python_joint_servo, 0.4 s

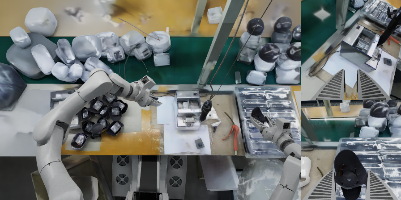R joints -101 -39 44 -100 10 -53 54, 491 -585 121, 74 12 -66, 10 -99 -6, 75. L joints 20 40 55 -101 -84 78 -2, 528 -27 209, 16 -56 -82, -82 -54 20, 29. Camera 73 -6 1263, 40 2 -92, 5 -100 0
right.servo_j([-1.760, -0.672, 0.769, -1.748, 0.175, -0.929, 0.934])
right.gripper.move(0.075)
left.servo_j([0.347, 0.696, 0.956, -1.767, -1.463, 1.353, -0.038])
left.gripper.move(0.029)

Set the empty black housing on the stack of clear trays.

right.servo_j([-1.688, -0.721, 0.722, -1.620, 0.161, -0.893, 0.931])
right.gripper.move(0.063)
left.servo_j([0.277, 0.736, 1.054, -1.767, -1.527, 1.281, -0.019])
left.gripper.move(0.031)
